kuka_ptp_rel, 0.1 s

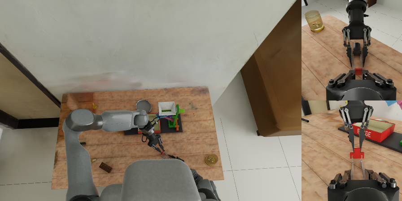R joints 64 -68 -141 121 4 -3 -34, 258 -136 17, 62 59 -52, 69 -72 0, 37. L joints 154 76 -83 -83 -47 -11 48, 291 -103 54, -52 -48 -71, -69 73 1, 17. Camera 48 -18 1272, 44 -2 -90, -4 -100 0

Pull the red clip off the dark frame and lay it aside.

R: GRIP(40.1)
L: GRIP(0.0)
